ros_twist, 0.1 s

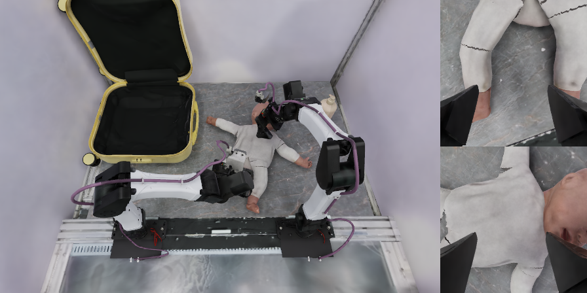R 376 -173 134, 30 63 -72, 85 -52 -10, 87. L 161 -41 101, 69 -26 -67, -35 -94 1, 82. Camera -181 -8 937, 50 1 -86, 0 -100 -1

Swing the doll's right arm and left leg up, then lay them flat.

right_twist: {linear: {x: 0.066, y: 0.103, z: -0.005}, angular: {x: -0.11, y: 0.09, z: 0.07}}
right_gripper: {position: 0.087}
left_twist: {linear: {x: -0.022, y: -0.076, z: 0.003}, angular: {x: -0.05, y: -0.02, z: -0.06}}
left_gripper: {position: 0.083}
